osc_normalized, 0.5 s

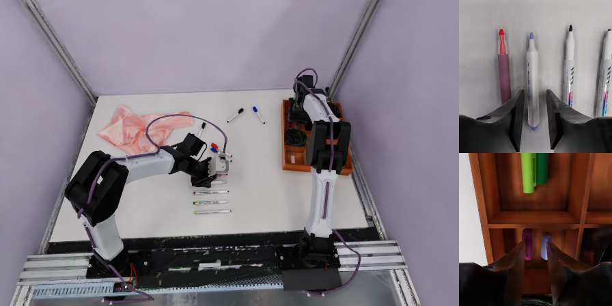R 549 -353 36, 46 -6 -89, -13 -99 0, 26. L 283 18 18, 1 -61 -79, -100 -1 -1, 26. Camera -126 -48 864, 54 -2 -84, -4 -100 0

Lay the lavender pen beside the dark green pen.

[0.019, -0.004, 0.425, -0.022, -0.199, -0.001, 0.40, 0.001, 0.094, 0.397, -0.127, -0.160, -0.002, 0.41]
